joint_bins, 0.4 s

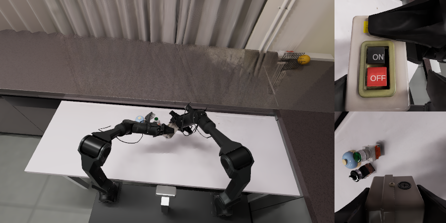R joints 27 100 -76 23 44 47, 347 -19 156, 26 47 -85, -42 -73 -53, 50. L joints -21 99 -48 -94 53 61, 296 14 167, 19 -89 -41, -27 -45 85, 86. Camera -164 -8 1015, 57 4 -82, 9 -100 2

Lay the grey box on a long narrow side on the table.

128 128 129 128 127 127 22 141 112 132 151 136 113 221
